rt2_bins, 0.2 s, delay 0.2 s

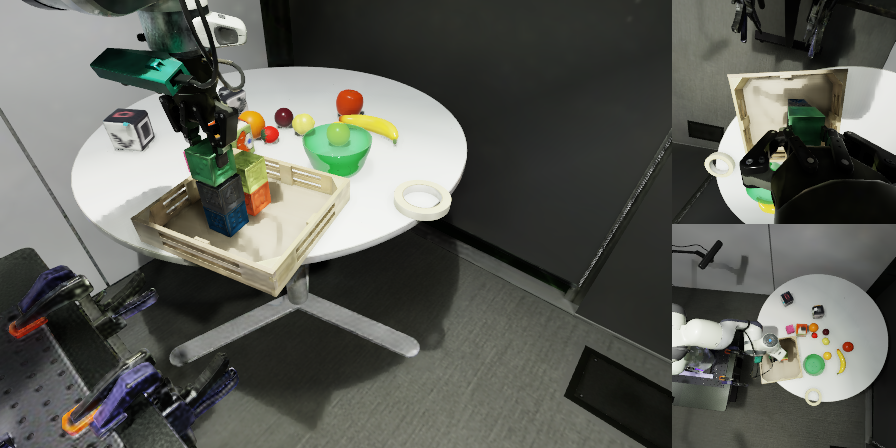R 466 78 160, -2 -1 -100, -20 98 0, 48. Camera 190 -440 483, 57 50 -65, 65 -76 -1

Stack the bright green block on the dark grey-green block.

0 128 128 128 128 128 128 229
